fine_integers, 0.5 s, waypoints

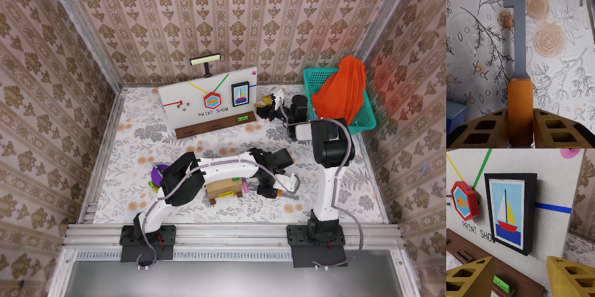R 521 -128 132, 62 77 -13, 77 -63 -8, 43. L 154 -160 52, -10 -34 -94, -97 24 2, 18. Camera -165 4 949, 49 2 -87, 0 -100 -3
52071,-12824,13160,-18260,-7842,-15371,4350,15416,-16001,5249,17524,-22222,2912,1780

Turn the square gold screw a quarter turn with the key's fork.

52069,-12825,13160,-18267,-7838,-15363,4432,16305,-16491,4404,17107,-22229,3428,316
